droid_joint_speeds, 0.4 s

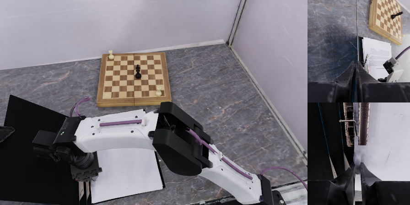R joints 67 139 117 -64 15 64, 195 130 20, 25 -1 -97, 3 -100 2, 9. L joints 27 59 35 -9 43 -21, 302 316 180, 86 -33 -40, 0 -76 65, 2. Camera -116 14 717, 62 -15 -77, -22 -98 1

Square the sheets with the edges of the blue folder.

[0.01, -0.04, -0.07, 0.05, -0.01, 0.00, 0.77, 0.00, 0.00, 0.00, 0.00, 0.00, 0.00, 1.00]
